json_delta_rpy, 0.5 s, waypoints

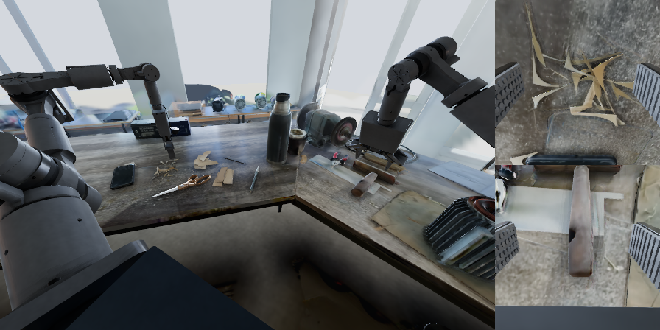R 669 -118 137, 47 -18 -86, -36 -93 0, 81. L 451 634 69, 0 0 -100, -57 -82 0, 80. Base. Head 29 35. Camera 48 27 460, 72 39 -58, 48 -88 0

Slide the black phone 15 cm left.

{"right": {"position": {"x": 0.0, "y": 0.2, "z": 0.0}, "rotation": {"roll": 0.0, "pitch": 0.0, "yaw": 0.1}}, "left": {"position": {"x": -112.6, "y": 78.4, "z": -9.3}, "rotation": {"roll": -0.1, "pitch": 0.1, "yaw": 0.7}, "grip": 1.00}, "base": {"forward": 0.0, "left": 0.0, "turn_left": 0.2}, "head": {"pan": 0.0, "tilt": -0.1}}
